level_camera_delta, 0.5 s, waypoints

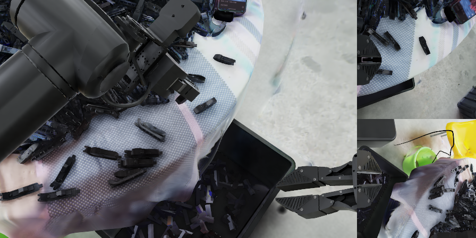R 180 560 153, -66 75 11, 16 0 99, 19. L 22 585 376, 38 88 30, 62 0 -78, 10. Camera 650, 0 89 47, 100 0 0

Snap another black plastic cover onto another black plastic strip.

R500500500500500500501 L343490391492464505490
